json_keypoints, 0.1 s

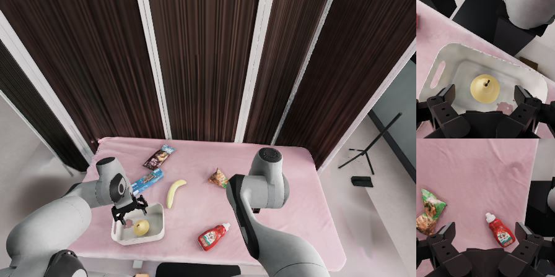R 329 -254 302, 1 1 -100, -100 0 -1, 85. L 294 258 174, -31 -17 -93, -49 87 0, 85. Camera -64 -67 1155, 65 0 -76, 1 -100 1
{"right": {"points": [327.8, -255.5, 421.8, 381.5, -254.2, 302.3, 276.5, -254.1, 301.3]}, "left": {"points": [331.6, 278.9, 286.2, 268.6, 303.7, 174.1, 320.0, 212.2, 174.1]}}

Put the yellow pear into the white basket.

{"left": {"points": [331.9, 277.7, 286.8, 269.1, 302.8, 174.6, 320.2, 211.1, 174.6]}}
